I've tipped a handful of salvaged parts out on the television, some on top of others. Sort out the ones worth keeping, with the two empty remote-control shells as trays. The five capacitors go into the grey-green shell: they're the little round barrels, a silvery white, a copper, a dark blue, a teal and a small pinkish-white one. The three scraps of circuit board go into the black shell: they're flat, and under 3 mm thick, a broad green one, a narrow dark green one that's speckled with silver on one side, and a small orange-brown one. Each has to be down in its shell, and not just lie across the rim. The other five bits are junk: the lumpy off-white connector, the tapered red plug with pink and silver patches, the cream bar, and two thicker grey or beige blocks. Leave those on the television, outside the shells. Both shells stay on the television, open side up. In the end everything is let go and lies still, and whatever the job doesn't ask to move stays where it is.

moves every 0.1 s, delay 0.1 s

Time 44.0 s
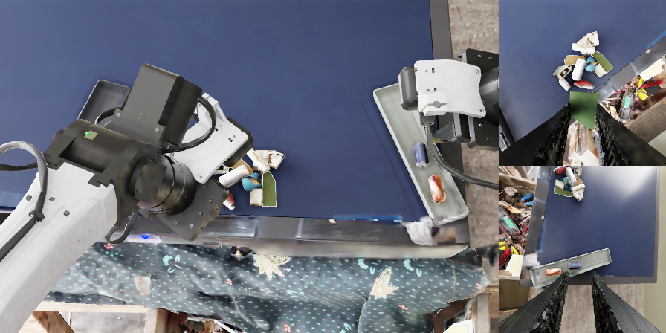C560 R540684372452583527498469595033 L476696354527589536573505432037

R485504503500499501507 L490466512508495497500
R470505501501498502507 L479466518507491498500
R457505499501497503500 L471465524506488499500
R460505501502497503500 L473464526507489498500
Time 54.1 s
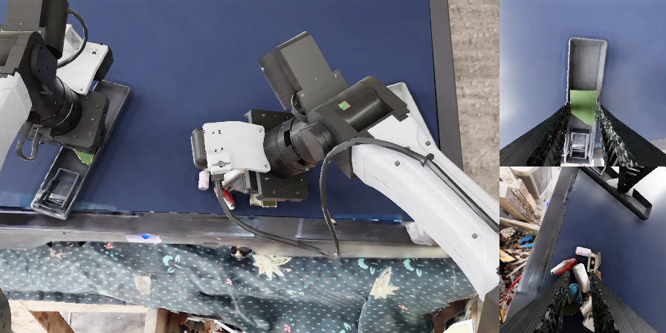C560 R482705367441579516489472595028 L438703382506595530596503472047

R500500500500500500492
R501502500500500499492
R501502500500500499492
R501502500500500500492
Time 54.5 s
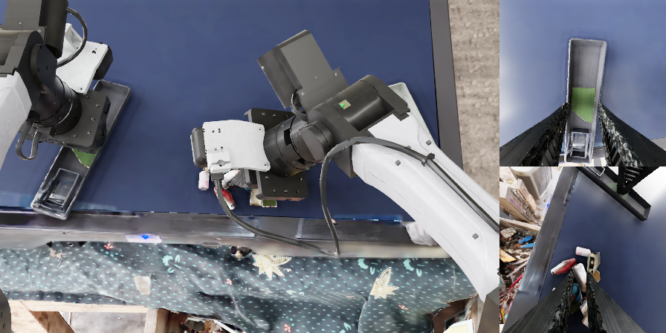C560 R482704367441579516489472595017 L438702382506595531596503472045

R500502500500500499493 L500503500
R501502500500500499494 L500505499
R501502500500500499495 L499505499
R501503499500500499495 L500505500
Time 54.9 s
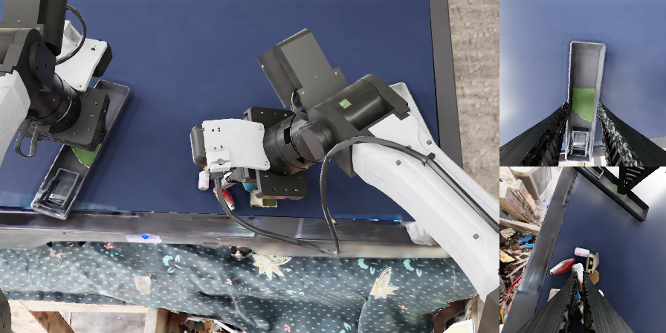C560 R482703367440579517489472595009 L438702382506595531596503472045

R501504499500500499495 L500505500
R502504499500500499495 L500505500
R502505500 L500505500
R503505500 L500504500
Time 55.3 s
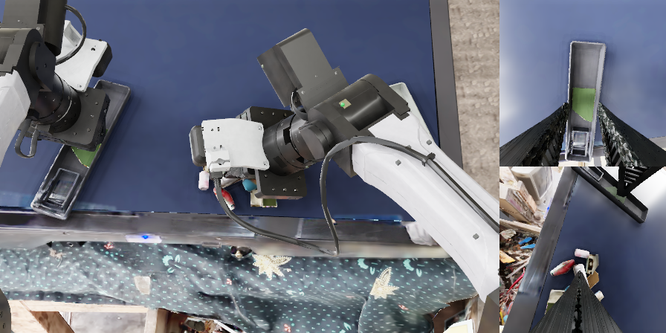C560 R482703367440578516489472595000 L438702382506595531596503472045

R502505500 L500504500
R504482498503501501500 L499483498504500499500
R505458497507501504506 L499461496510500499500
R506436495511501506500 L499441493514500499500
R505413496515501509500 L500422491519500498500
R502417498514500510500 L501432493517500499500
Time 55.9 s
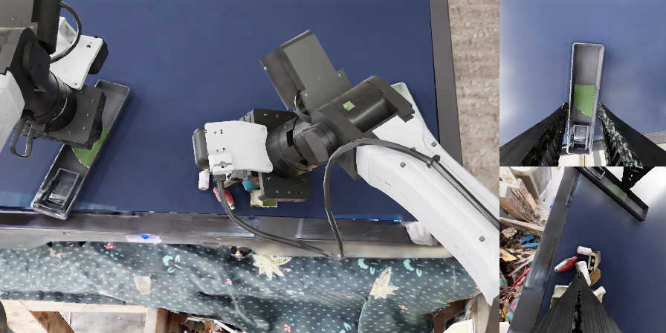C560 R483699366440578519490469595000 L437693381506593537596504473045

R500431498512499510500 L501454494511500499500
R499451499508499507500 L501479497505500499500
R499465500504506505514 L501505501499500500500
R500468500502511504507 L501517503496500500500
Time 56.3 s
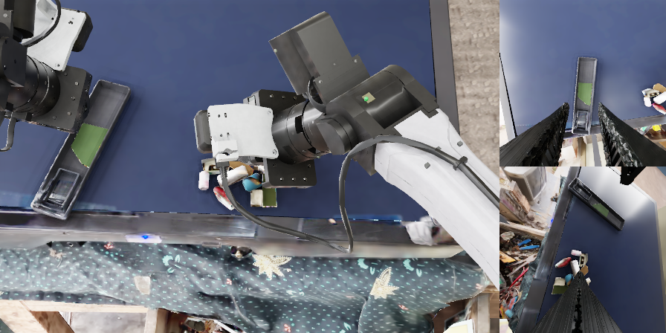C560 R484691366439576523491464593004 L437684380507590544596506473045

R500468500502512505500 L502521504495500500500
R501468500501517505500 L501518503496500500500
R501465503501521506505 L501509502
R500462506501524507509
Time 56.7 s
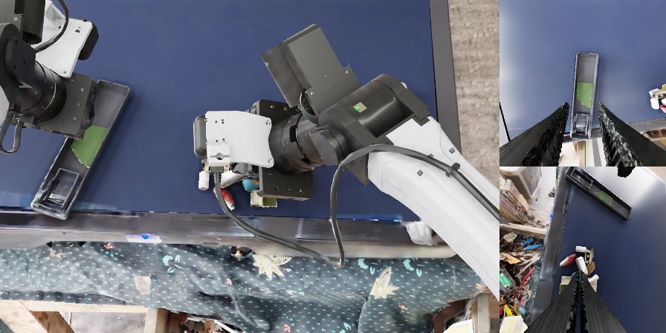C560 R485694364445580525500470595005 L437689380507592539596505473045

R500461507501526507508 L501498501
R501463508501527508508 L501498501
R502465508500527508505 L501498501
R502465508500528509508 L501498501
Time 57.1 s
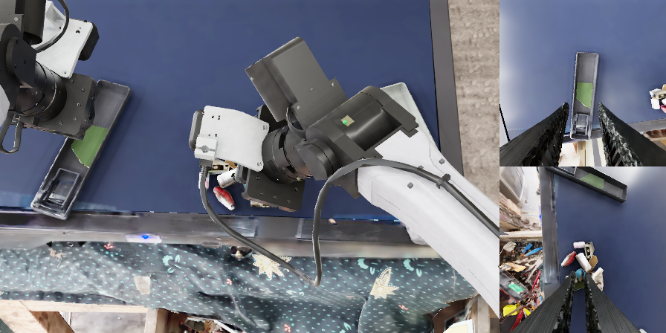C560 R486696363455583532524477594018 L437690380507592539596505473045

R502465508500528509505 L501498501
R502466507500528509508 L501498501
R502467506499528509506 L501499501
R503469506498528510508 L501498501
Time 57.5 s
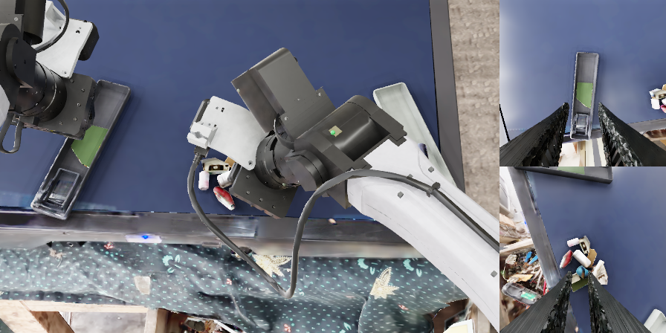C560 R487697364463585538546482587027 L437690380507592539596505473045

R504470506498528510505 L501498501
R503472507498528510508 L501499501
R502473507498528510506 L501499501
R501476507498528511508 L501498501
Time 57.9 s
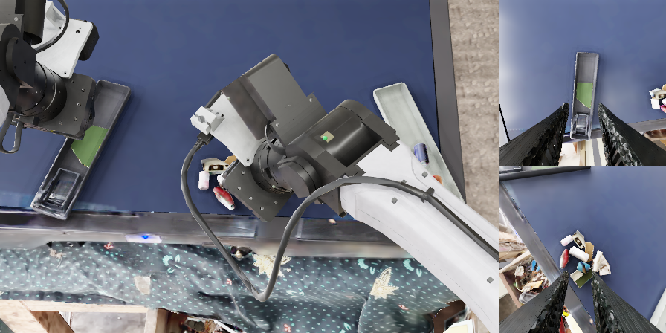C560 R489695363470586541567489573037 L437690380507592539596505473045

R501483506497528511506 L501499501
R502490506497528510508 L501499501
R502491506497529510505
R500490507499521508500
